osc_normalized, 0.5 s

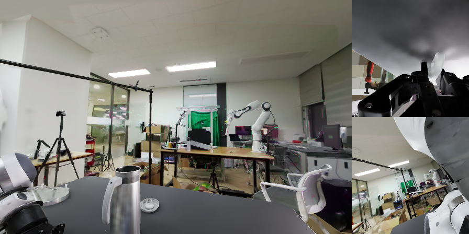R 314 109 16, 0 -81 -58, 100 1 0, 15. Camera 95 -324 366, 91 40 9, 40 -92 1

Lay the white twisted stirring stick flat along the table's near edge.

[0.001, -0.002, 0.000, 0.000, 0.000, 0.000, 1.00]
